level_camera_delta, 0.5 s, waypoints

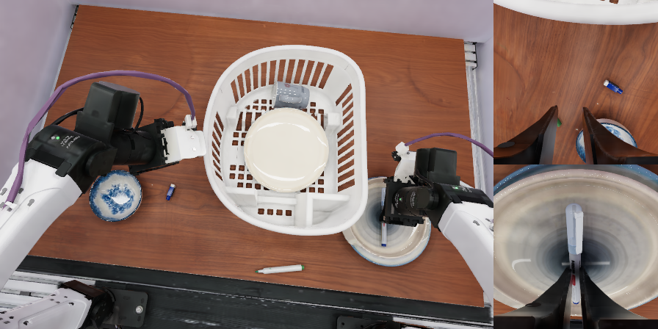R 324 750 80, -1 99 16, 99 3 -11, 10. L -173 622 197, 43 86 28, 18 22 -96, 28. Camera 778, 0 96 26, 100 0 0

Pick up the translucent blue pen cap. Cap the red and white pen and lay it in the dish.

R505502500499501496490 L495497504502499502500
